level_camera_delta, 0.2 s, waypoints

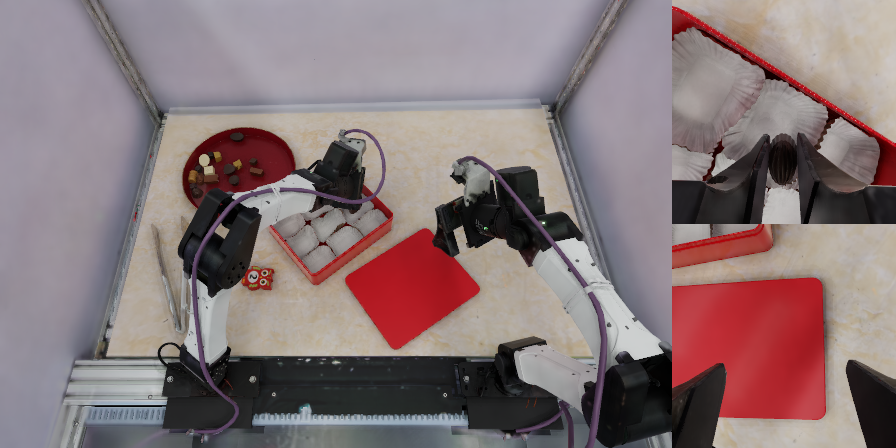R 215 792 422, -46 71 54, 84 14 53, 88. L 18 907 573, 38 76 53, 91 -21 -35, 20. Camera 959, -3 87 49, 100 3 0

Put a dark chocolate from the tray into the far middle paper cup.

R500500500500499500501 L502506505501499498494
